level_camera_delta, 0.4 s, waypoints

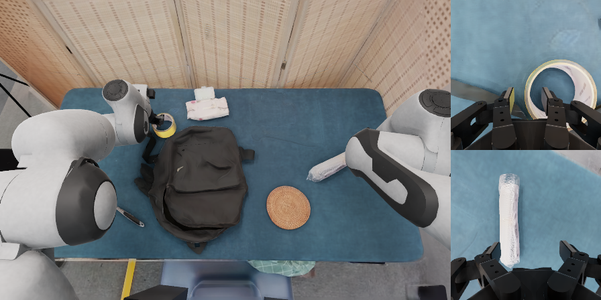R 421 689 275, 13 99 6, 46 -1 -89, 79. L -302 840 495, 0 97 25, 100 1 -2, 38. Camera 888, -1 91 41, 100 1 0

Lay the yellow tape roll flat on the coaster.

R500500500500500500500 L501507504500500500462
